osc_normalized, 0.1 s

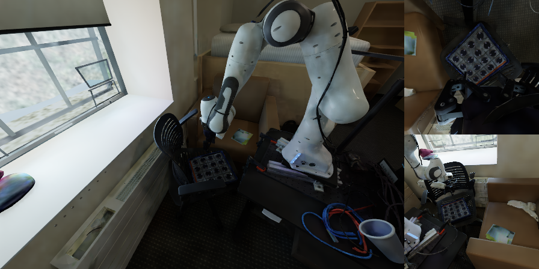R 447 118 -45, -8 -2 -100, -15 99 -1, 88. Camera 117 684 618, 44 -63 -65, -82 -57 0

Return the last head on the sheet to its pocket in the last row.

[0.000, 0.000, 0.000, 0.000, 0.000, 0.000, -0.99]
